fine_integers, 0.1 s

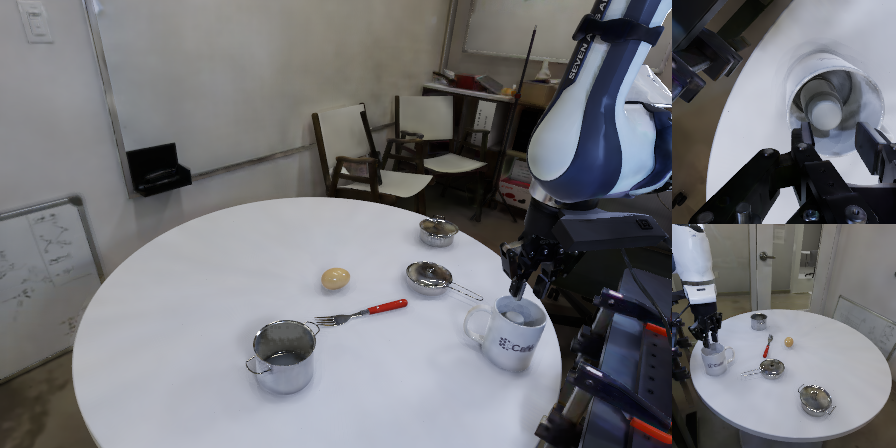R 308 -69 133, 1 -1 -100, 67 74 0, 37. Camera 245 531 513, 54 -70 -47, -78 -63 5
30755,-6924,13265,11177,29235,-144,3686

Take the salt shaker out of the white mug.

31004,-6430,12994,13057,28540,-11,3654
